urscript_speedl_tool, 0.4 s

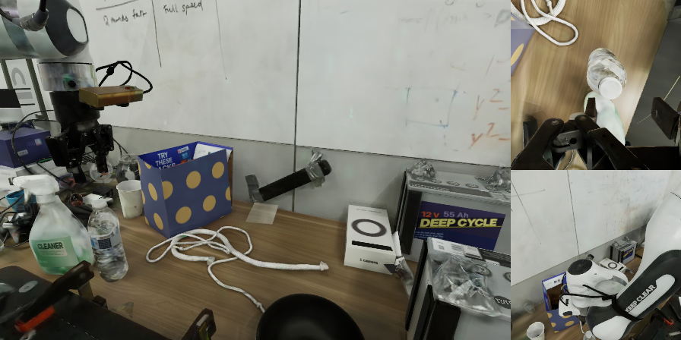R -349 200 527, 0 100 -2, -19 -2 -98, 55. Camera 468, -1 35 94, 100 2 0

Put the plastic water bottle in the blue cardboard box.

speedl(in_tool([0.001, -0.001, 0.086, 0.00, -0.01, 0.01]), a=5)
rq_move(86)
